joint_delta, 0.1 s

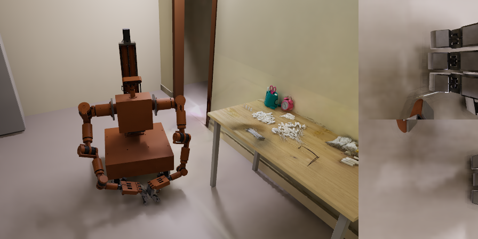R joints 144 -89 -125 -16 -77 -79 70, 427 -131 -677, -15 -44 -88, -71 -57 41, 114, tips -128 -31 147, -224 -160 110, -203 -192 101, -174 -219 95. L joints -130 -96 64 19 101 -65 -5, 445 104 -697, 4 21 -98, 87 -48 -7, 28, tips -136 65 123, -124 97 122, -100 123 122, -76 147 111. Torso joints 10. Base. Camera 2228 -137 987, -86 21 -47, 24 97 0

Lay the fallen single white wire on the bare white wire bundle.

R500500500500500500500499t500500500i500500500m500500500r499500499 L502500500492500500497499t500500500m500500500r500500500 B500500500
